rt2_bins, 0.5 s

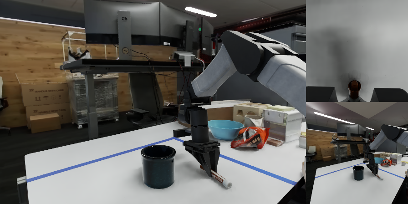R 373 -114 15, -14 4 -99, -21 -98 -1, 14. Camera 54 342 311, 80 -59 -14, -60 -80 -2

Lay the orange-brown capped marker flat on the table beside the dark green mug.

0 128 129 128 130 129 128 138
